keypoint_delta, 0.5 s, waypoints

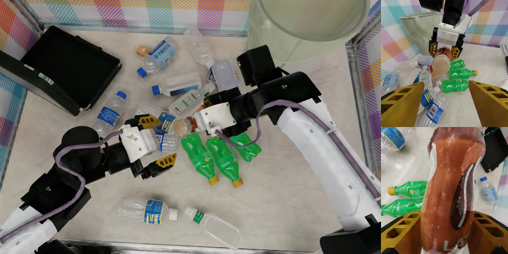R 57 584 205, -56 83 6, -38 -31 87, 55. L -58 535 137, 83 35 43, 43 7 -90, 76. Camera 753, 0 95 30, 100 0 0

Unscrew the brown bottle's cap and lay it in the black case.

R500500500497498507503502493 L524489515498495515496494504
